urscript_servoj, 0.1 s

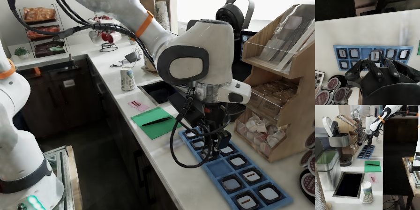R joints -19 9 -2 -130 -2 141 -12, 498 -201 62, 1 -3 -100, 15 99 -3, 41. Camera 193 -551 468, 34 80 -49, 89 -44 -9
servoj([-0.3362, 0.1605, -0.0394, -2.2732, -0.0300, 2.4651, -0.2161])
rq_move(136)

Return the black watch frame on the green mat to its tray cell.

servoj([-0.3747, 0.2191, -0.0442, -2.2120, 0.0176, 2.4377, -0.3130])
rq_move(251)
